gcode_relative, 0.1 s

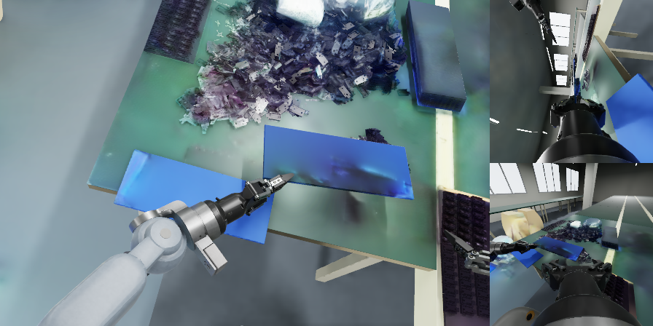R 304 -345 227, 79 22 -57, 27 -96 1, 103. L 438 -61 114, 46 -89 -6, -10 2 -99, 7. Camera 149 198 853, 39 -21 -90, -8 -98 19

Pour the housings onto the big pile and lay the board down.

T2 G91 G1 X-12.7 Y-5.3 Z-3.8 A-0.1 B-1.1 C-0.4 S0.0
